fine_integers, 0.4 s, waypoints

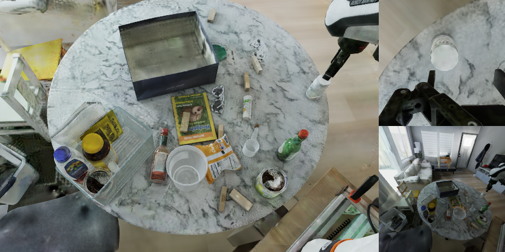R 375 -424 166, -2 0 -100, -24 97 0, 74. Camera 255 295 848, 33 -31 -89, -64 -77 3
37462,-42420,16579,3708,-31007,4,7445

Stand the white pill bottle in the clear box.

38118,-44147,16246,3866,-31113,32,7510
